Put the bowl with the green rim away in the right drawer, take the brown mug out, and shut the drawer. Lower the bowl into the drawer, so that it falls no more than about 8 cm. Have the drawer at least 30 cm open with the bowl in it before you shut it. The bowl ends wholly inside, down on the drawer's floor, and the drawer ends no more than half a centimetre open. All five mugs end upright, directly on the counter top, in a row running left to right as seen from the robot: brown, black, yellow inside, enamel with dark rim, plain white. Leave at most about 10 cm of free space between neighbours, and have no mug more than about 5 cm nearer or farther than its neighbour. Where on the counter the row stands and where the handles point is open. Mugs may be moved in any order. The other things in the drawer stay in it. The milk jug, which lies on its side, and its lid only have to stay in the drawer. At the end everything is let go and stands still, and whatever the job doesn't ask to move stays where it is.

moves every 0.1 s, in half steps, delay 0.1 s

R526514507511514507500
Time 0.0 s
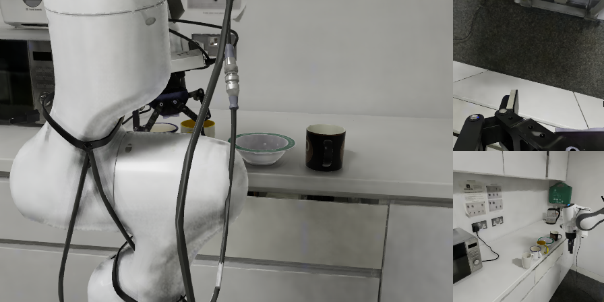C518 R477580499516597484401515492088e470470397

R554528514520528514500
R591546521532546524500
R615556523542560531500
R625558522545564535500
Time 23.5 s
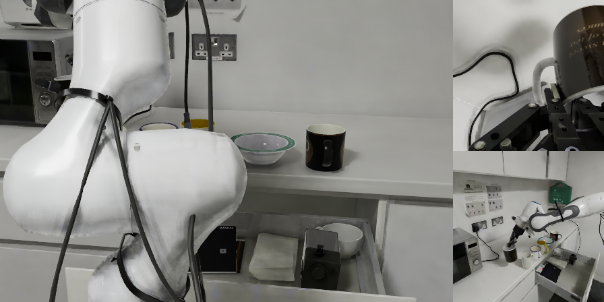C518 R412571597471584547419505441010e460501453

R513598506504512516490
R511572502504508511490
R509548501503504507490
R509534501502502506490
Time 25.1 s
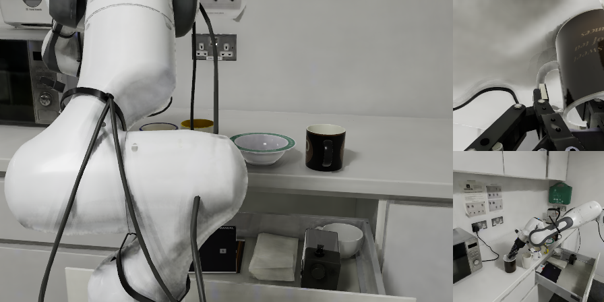C518 R414588598468581549416500445031e462506458

hold
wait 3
R512472485
R520446469
R542420446499504503500
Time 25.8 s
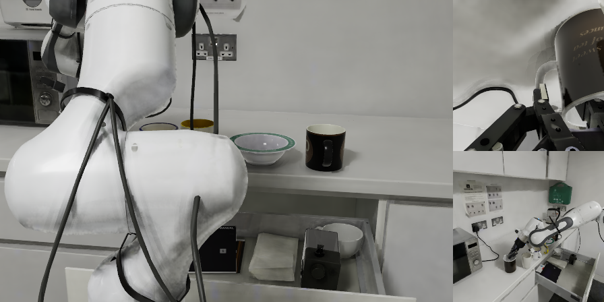C518 R414588598467580550416500445031e463505457

R559402425498508505500
R600408407494522519500
R632424395492534531500
R658450390489544540500
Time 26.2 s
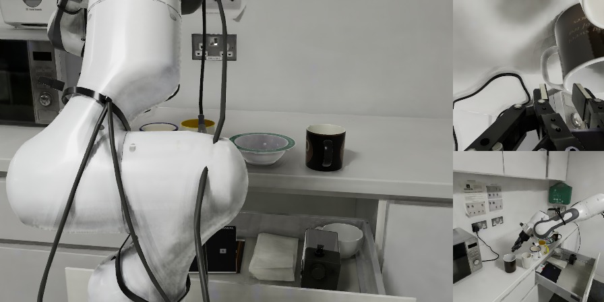C518 R422575592464577552413493451031e468496449

R671470385488548543500
R670484383488550543505
R664488385488552543505
R659488389489552545500
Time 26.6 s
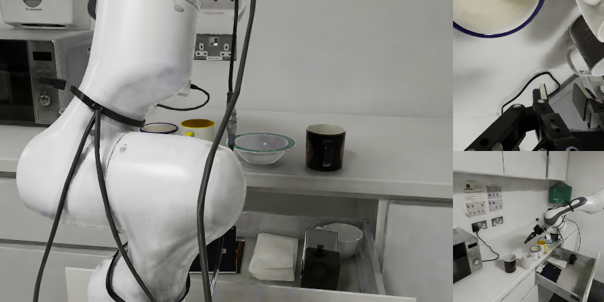C518 R447570580460570559409468475034e478484436

R655486395491552544500
R651488397490550547500
R648486400490548548500
R645492403492548552500
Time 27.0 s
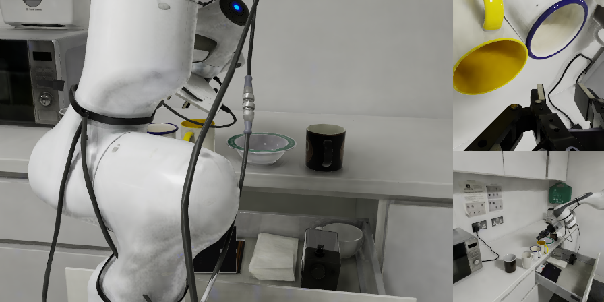C518 R477571565462563568418444506036e482478424

R645498408494550553500
R643514413495552555500
R639526416495552555500
R633544423495552555500
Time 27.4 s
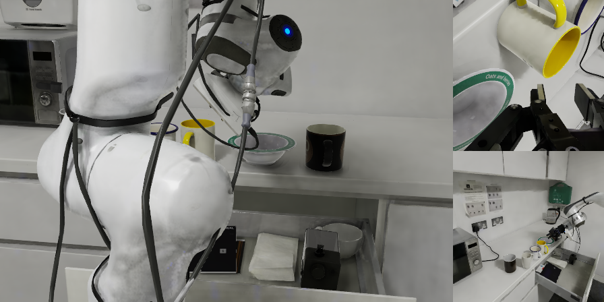C518 R501575552467556576440425530036e484475417

R629556428494552558500
R610562440495548555500
R594568454496544553500
R567558475497534544500
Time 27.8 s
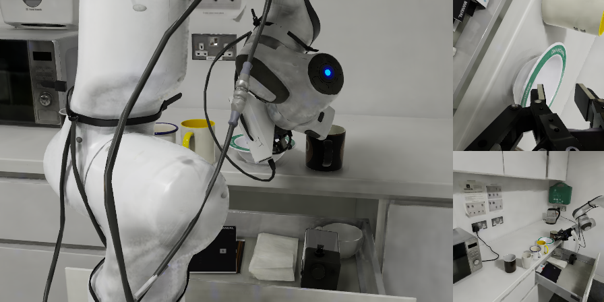C518 R519585541475552581466417543036e488476416

R549546488499526537500
R525520504501516525500
R511502511503508518500
R502488516503504514500
